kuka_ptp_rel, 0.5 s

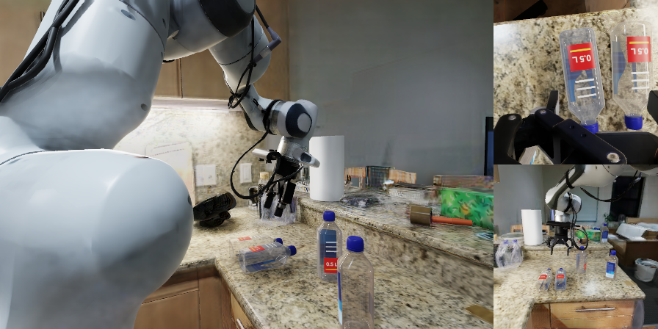R joints 15 23 -11 -98 21 105 36, 583 125 161, -27 23 -93, 63 78 1, 89. Camera -73 -259 358, 81 58 -6, 58 -81 -3

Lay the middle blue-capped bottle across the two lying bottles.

PTP_REL {A1 5.58, A2 -14.17, A3 1.00, A4 -16.70, A5 -30.10, A6 17.37, A7 32.24}
GRIP(88.8)
